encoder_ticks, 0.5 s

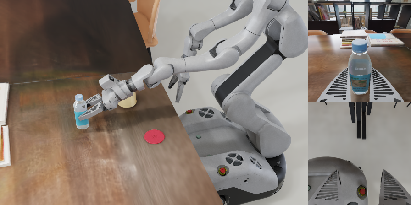R joints -81 1 0 -102 -1 -54 0, 255 -232 -217, 29 -1 -96, -1 -100 1, 119. L joints 26 -2 3 -67 3 29 -5, 814 160 108, 87 -12 -47, -13 -99 0, 58. Base. Camera 964 1702 1408, -23 -74 -63, -96 29 0
1125,2056,2052,888,2042,1433,2043,119,2346,2028,2081,1281,2077,2382,1991,58,0,0,2048

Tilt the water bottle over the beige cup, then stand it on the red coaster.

1125,2056,2052,888,2042,1433,2043,119,2384,2100,2186,1222,2186,2385,2050,52,0,0,2048
